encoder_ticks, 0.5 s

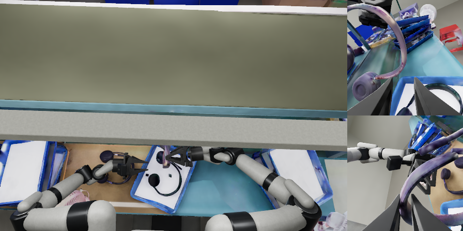R joints -47 66 -67 -116 87 22 -52, 322 -11 332, -12 99 -10, 60 -1 -80, 13. L joints -20 70 -57 -103 19 -56 -35, 305 84 245, 2 -99 -10, -92 2 -39, 27. Camera 61 -23 1298, 42 -1 -91, 2 -100 1
1509,2800,1280,729,3037,2301,1462,13,1819,2849,1394,879,2269,1410,1654,27

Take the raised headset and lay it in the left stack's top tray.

1510,2795,1284,732,3041,2302,1457,0,1819,2849,1394,879,2269,1410,1654,28
